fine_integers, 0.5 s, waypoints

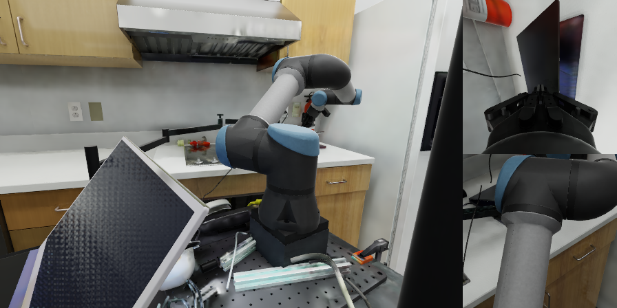R 638 -669 332, 55 7 -83, -82 19 -53, 1. Camera -387 362 503, 86 -45 -24, -46 -89 0
63774,-66908,33188,-16801,19951,-4285,122

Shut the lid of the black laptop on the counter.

63739,-66752,32665,-16780,19961,-4185,0
